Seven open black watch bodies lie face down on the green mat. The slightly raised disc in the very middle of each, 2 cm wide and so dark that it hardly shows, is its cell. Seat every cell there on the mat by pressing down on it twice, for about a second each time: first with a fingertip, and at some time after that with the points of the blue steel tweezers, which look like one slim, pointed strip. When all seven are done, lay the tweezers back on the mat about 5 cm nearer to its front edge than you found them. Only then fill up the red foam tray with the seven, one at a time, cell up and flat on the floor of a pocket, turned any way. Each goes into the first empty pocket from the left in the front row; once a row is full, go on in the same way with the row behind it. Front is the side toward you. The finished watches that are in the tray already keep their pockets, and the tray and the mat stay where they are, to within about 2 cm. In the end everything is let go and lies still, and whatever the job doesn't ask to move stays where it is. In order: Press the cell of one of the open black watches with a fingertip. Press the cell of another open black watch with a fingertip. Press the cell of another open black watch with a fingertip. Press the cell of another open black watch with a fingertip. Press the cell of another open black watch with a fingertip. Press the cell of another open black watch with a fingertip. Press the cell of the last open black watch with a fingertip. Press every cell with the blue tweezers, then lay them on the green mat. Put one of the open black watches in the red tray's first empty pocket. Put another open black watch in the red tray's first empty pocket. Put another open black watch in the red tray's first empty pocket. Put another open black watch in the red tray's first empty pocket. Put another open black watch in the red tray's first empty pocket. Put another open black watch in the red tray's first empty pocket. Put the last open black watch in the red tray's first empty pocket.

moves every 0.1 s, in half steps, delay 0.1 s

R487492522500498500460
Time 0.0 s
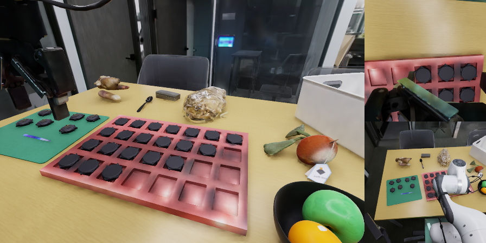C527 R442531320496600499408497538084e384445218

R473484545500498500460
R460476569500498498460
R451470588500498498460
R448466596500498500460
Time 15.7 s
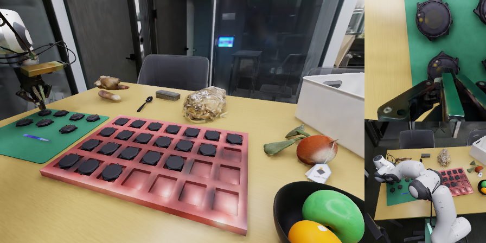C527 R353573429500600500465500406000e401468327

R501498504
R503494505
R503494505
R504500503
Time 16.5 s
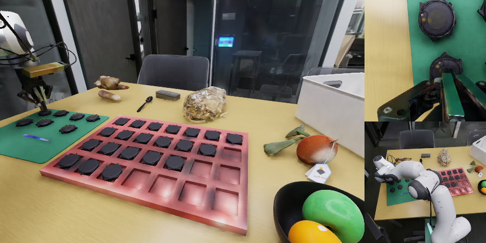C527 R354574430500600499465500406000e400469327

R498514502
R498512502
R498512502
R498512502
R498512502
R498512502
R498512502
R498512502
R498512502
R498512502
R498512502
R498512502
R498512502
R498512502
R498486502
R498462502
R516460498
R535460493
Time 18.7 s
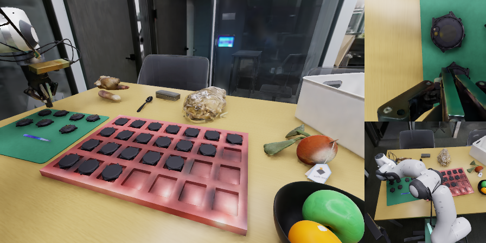C527 R361572432502600501466501406000e403467327

R554494463
R546496464
R539496467
R526492471501502506500
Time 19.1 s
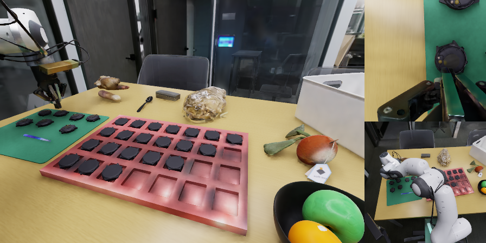C527 R370573431503600499466500406000e406466325

R512496475503502507500
R501500478503502507500
R497500479503502507500
R499496480501502506500
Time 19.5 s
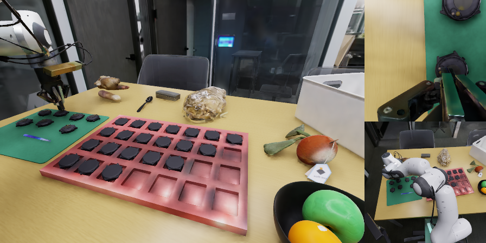C527 R372574430503600499466500406000e407465325

R498490484501502506500
R498488484501502506500
R498488484501502506500
R498494484501502506500
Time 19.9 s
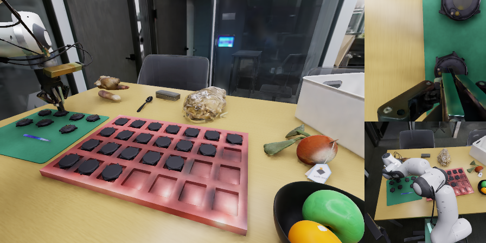C527 R372575429502600499466500406000e407465325

R500500484
R502508484
R502514486
R500514488
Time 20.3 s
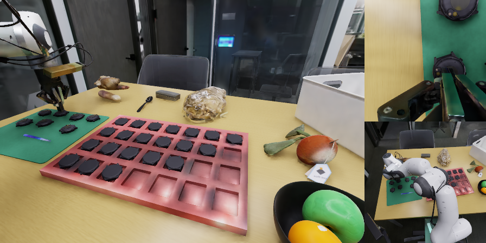C527 R372575429501600499465500406000e408464324

R499512490
R499512490
R499512490
R499512490
R499512490
R499512490
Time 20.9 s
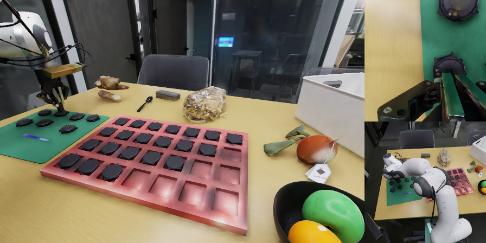C527 R372575429501600500465500406000e408464324

R499512490
R499512490
R499512490
R499512490
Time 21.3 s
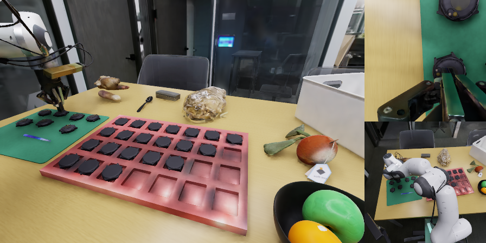C527 R372575429500600500465500406000e408463324

R499512490
R499512490
R499512490
R499512490
R499486490
R499462490
R519458481
R541458472
R565466459
R582476449
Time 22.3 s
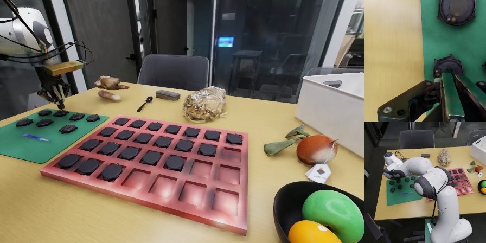C527 R375572428500600500465500406000e409461322

R574482452
R565490457
R552496461
R541498466
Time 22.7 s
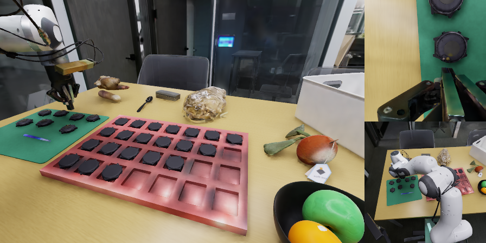C527 R388571422500600499465499406000e413456317

R535498471
R525496477
R512500486
R501502492
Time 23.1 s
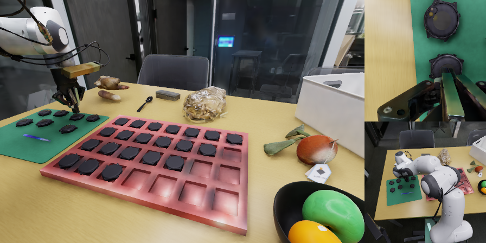C527 R394573418500600498465499406000e415454315

R494502497
R494496499
R495492503
R495490503
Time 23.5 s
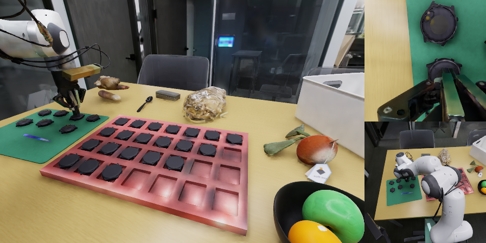C527 R394574417500600498465498406000e416454314

R495490505
R495494505
R495500503
R495506503
R496514501
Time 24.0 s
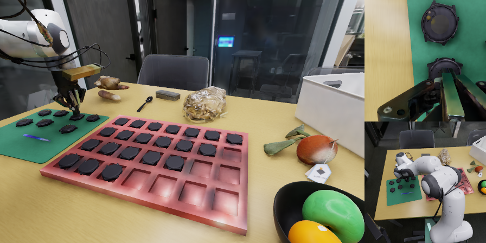C527 R394574417500600499465499406000e416454314

R498516502
R497514504
R497512504
R497512504
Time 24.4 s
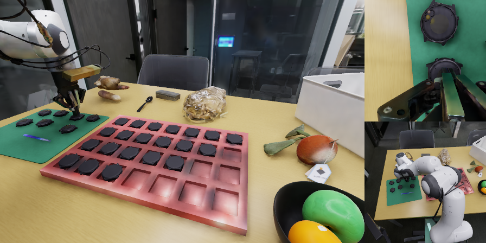C527 R394575417500600499465499406000e416454314

R497512504
R497512504
R497512504
R497512504
R497512504
R497512504
R497512504
R497512504
R497512504
R497512504
R497512504
R497486504
R497462504
R525458498
R550456491
R573466484
R582478476
R575488472
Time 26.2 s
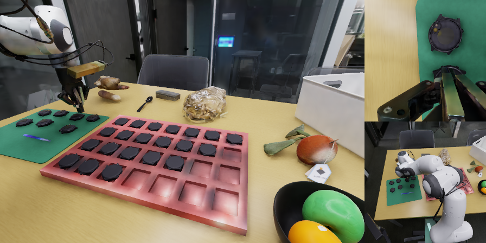C527 R401572418500600501466501406000e417453312

R558492474
R544492478
R525488483
R512492488
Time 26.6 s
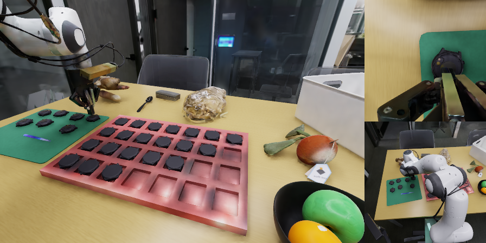C527 R411573415500600499465499406000e420452311

R501496490
R497494493
R499492494
R498488498
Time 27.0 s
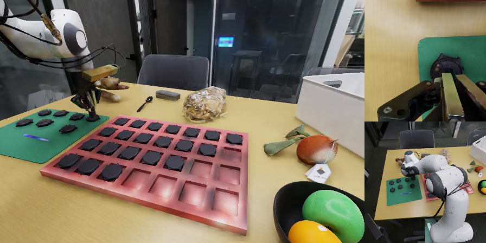C527 R412575414500600499465499406000e420452311

R500488498
R500488498
R500492498
R498498498
R500504498
R500510498
R500512498
R501512496
R501512496
R501512496
R500512498
R501512496
R501512496
R500512498
R500512498
R500512498
R501512496
R501512496
R501512496
R500512498
R498512498
R500486498
R500460498
R487458478
R476458456
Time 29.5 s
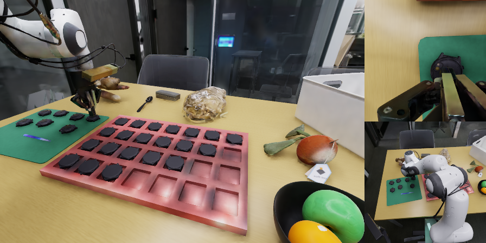C527 R411574415500600500465500406000e420451310

R460470429
R446478411
R448484414
R453490418
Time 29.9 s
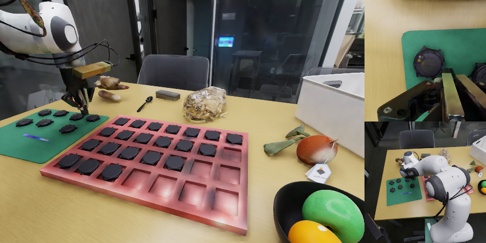C527 R407571408499600499466499406000e417447305

R460496426
R463500436
R468500445
R472498458
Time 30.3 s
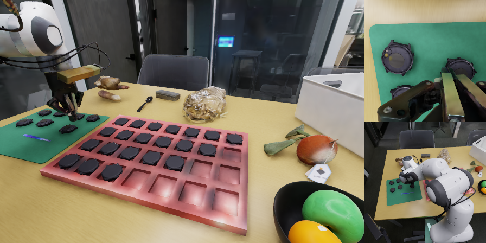C527 R401572398499600499467499406000e414443299

R480500473
R486504486
R489502494
R490500499
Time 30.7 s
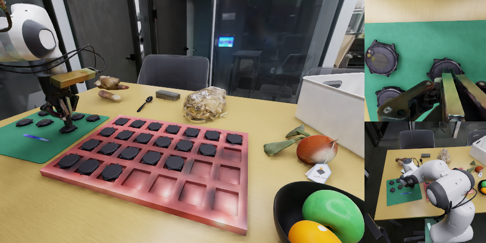C527 R399573393500600499467499406000e413441297

R490496501
R492494503
R492494503
R492498503
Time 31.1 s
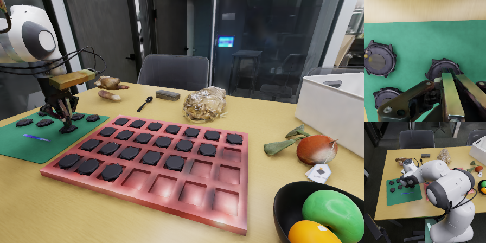C527 R399574393499600499466499406000e413441297

R492504503
R493510503
R493516503
R495518503
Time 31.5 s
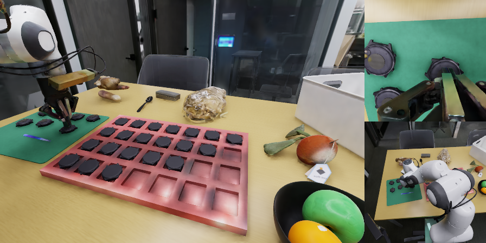C527 R399574393499600499465499406000e413441297

R495516503
R497512506
R497512506
R497512506
R497512506
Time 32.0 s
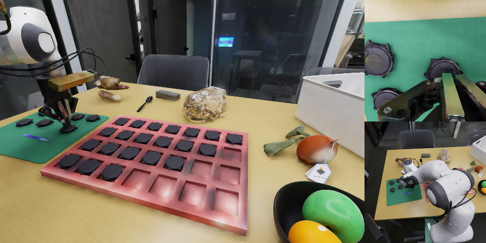C527 R398575393499600499465499406000e413441297

R497512506
R499510506
R499510506
R497510506
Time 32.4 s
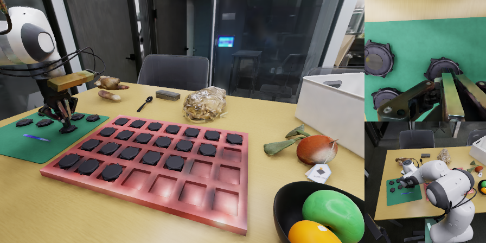C527 R398575393500600499465499406000e413441297

R497510506
R499510506
R499510506
R497510506
R497510506
R497486506
R497460506
R483458493500500500526
R467460479500500500526
R446468456498500500523
R431478435496500499515
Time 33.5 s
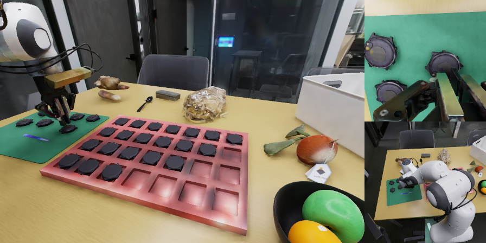C527 R396572393500600501466501406015e412440296

R440482437496502499507
R444492437
R453496445
R459502452
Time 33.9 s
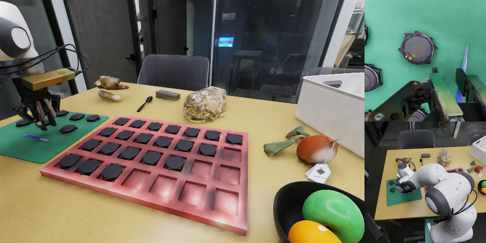C527 R386572386500600499466500406026e408438292

R465502461
R480506473
R490510484
R497512492
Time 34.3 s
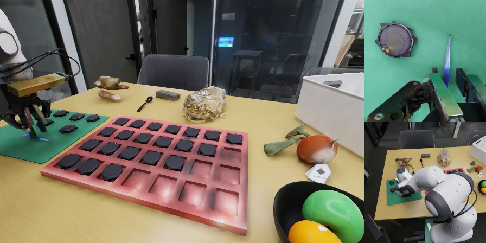C527 R381575381500600499466499406026e407438291

R501512496
R500508498
R502504502
R504500503
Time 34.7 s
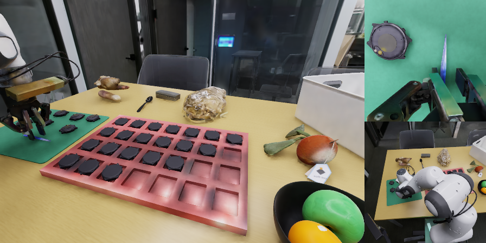C527 R380576379500600499465499406026e407438291

R503498505
R503504507
R503510507
R503510507
R503512507
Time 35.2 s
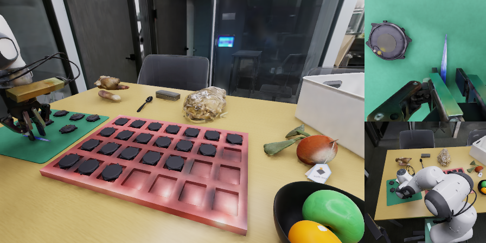C527 R380577379500600499465499406026e407438292

R503514507
R503510507
R503506507
R503504507
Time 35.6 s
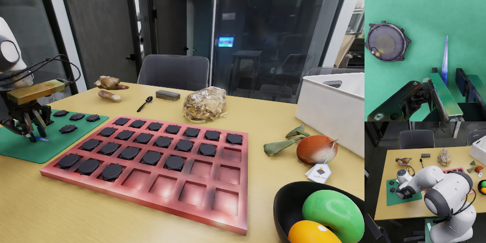C527 R380579380500600500465499406026e407439293

R503504507
R503504507
R503504507
R503504507
R503504507
R503502507
R503498507
R503498507
R503498507
R503498507500498500474
R503498507500498500474
R503500505500498500476
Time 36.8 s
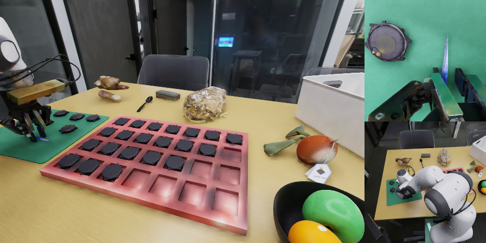C527 R380578380500600500465500406019e407439293

R501500504500498500485
R503500505500498500493
R503500505500498500493
R503500505500498500493
